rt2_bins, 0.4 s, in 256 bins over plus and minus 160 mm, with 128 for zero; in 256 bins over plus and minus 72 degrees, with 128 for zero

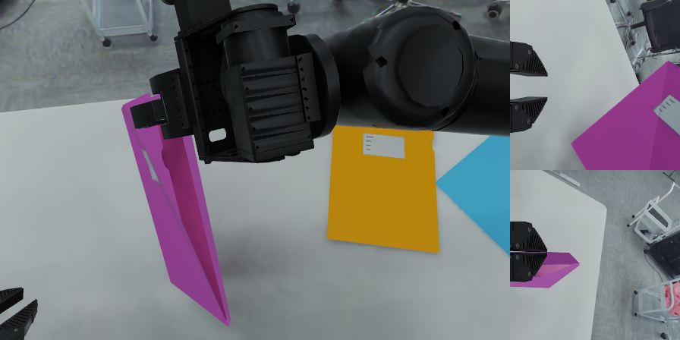R 422 113 366, 40 52 -75, 36 -85 -39, 1. L 243 358 159, 60 -51 -62, -65 -76 0, 27. Camera 165 12 770, 39 -4 -92, -11 -99 0

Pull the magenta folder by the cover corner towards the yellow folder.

0 123 78 90 157 142 140 255 128 128 128 128 128 128 190
